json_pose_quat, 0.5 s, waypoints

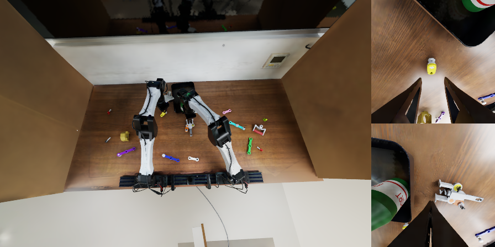R 417 -3 69, 0 0 -100, -97 -25 0, 0. L 472 181 71, -7 1 -100, -74 -67 5, 43. Camera 28 26 910, 37 0 -93, -4 -100 -1
{"right": {"position": [0.417, -0.003, 0.069], "rotation": [0.001, -0.789, 0.614, 0.000], "gripper": 0.000}, "left": {"position": [0.472, 0.181, 0.071], "rotation": [0.012, 0.913, -0.406, -0.034], "gripper": 0.043}}

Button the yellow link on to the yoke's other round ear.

{"left": {"position": [0.479, 0.174, 0.064], "rotation": [0.013, 0.902, -0.430, -0.038], "gripper": 0.044}}
